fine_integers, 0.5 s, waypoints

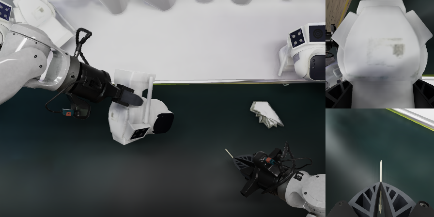R 252 -204 28, 45 52 -72, 73 -69 -5, 1. L 381 74 173, -7 -69 -72, 42 63 -65, 65. Camera 144 1 836, 31 0 -95, 0 -100 0
25191,-20380,2842,-24363,-10200,-9444,144,38118,7377,17334,6549,27445,-11353,6533

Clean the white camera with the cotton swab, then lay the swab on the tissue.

29659,-36794,2292,-25763,-13514,-5881,0,38130,7387,17341,6542,27445,-11335,2484
